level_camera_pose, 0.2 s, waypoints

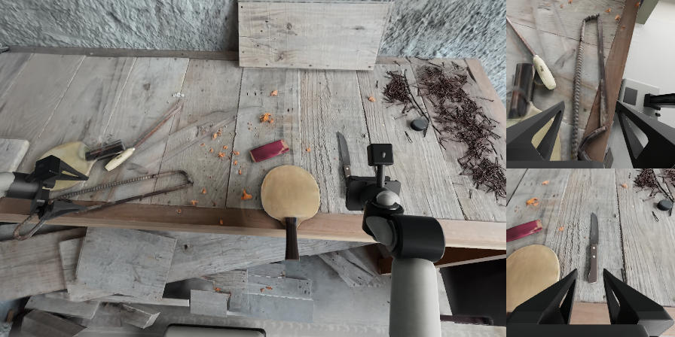R 237 548 263, 0 71 71, 100 1 -2, 41. L -442 576 254, 65 74 17, 26 0 -97, 83. Base. Camera 624, -2 88 48, 100 2 0
R559637316500571571600501498041 L390644313565574517526500403083 B500500500

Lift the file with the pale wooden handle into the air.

R559637316500571571600501499042 L390644313565574517526500403084
